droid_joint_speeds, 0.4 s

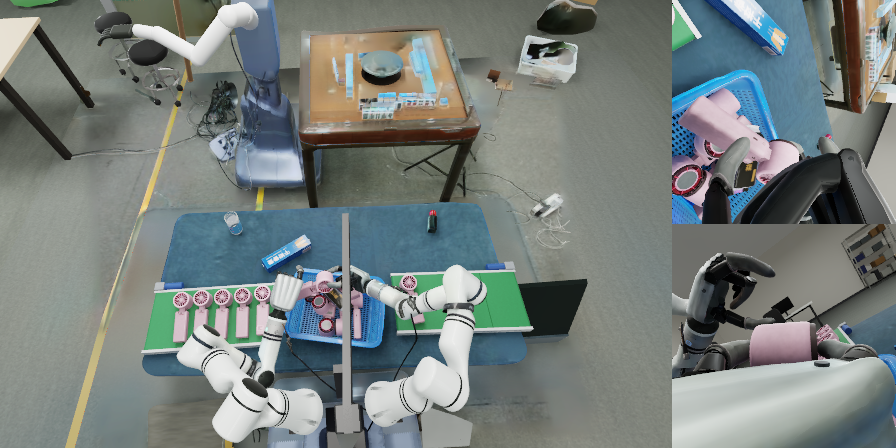R joints 66 -78 6 -98 -45 36 66, 409 20 208, -4 98 17, 84 13 -53, 57, tips -1 89 130, -12 134 155, -14 79 84, -31 80 76, -48 86 70. L joints -43 -96 4 -107 79 109 79, 400 130 264, 64 -38 -67, 56 -36 74, 65, tips 18 80 135, 33 139 146, 27 79 92, 41 82 80, 57 89 63. Camera -125 12 1394, 54 -3 -84, -8 -100 -2

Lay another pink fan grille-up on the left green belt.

[0.13, -0.13, 0.16, -0.02, 0.64, 0.35, -0.02, 0.86, 0.000, 0.000, 0.000, 0.000, 0.000, 0.000, 0.000, 0.000, 0.000, 0.000, 0.000, 0.000, 0.000, 0.000, 0.000, 0.00, 0.00, -0.01, 0.00, 0.00, -0.01, 0.00, 0.33, 0.000, 0.000, 0.000, 0.000, 0.000, 0.000, 0.000, 0.000, 0.000, 0.000, 0.000, 0.000, 0.000, 0.000, 0.000]
